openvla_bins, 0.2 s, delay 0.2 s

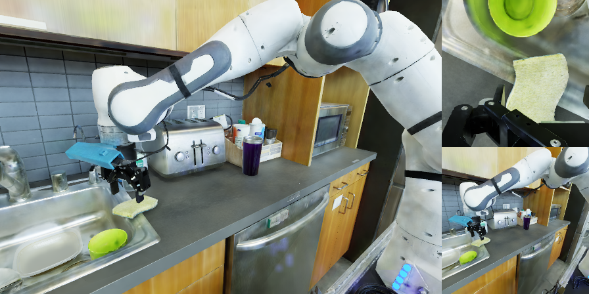R -262 143 600, -3 94 34, -92 -16 36, 87. Camera 494, 4 -96 -28

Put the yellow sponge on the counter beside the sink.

129 127 131 126 135 130 255
